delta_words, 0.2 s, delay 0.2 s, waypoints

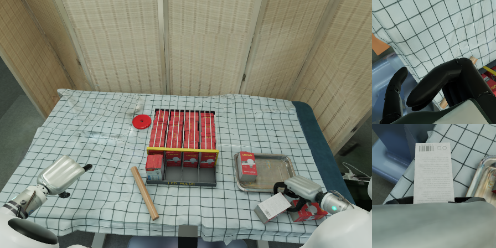R 372 782 316, -52 82 -25, -44 0 90, 56, tips -13 88 127, -26 137 140, -30 84 91, -39 83 66, -55 82 58. L -341 659 329, 7 98 21, 50 -22 84, 87, tips 2 72 139, 14 150 148, 20 81 84, 34 84 73, 49 86 63. Camera 827, 1 75 66, 100 -2 0

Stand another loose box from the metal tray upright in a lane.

R left 16 up 39 away 6 tipaway 6 ccw 3 tipright 2 close 11t500499501i500500500r500500500 L down 1 tipleft 1 open 2t500502499i500500500
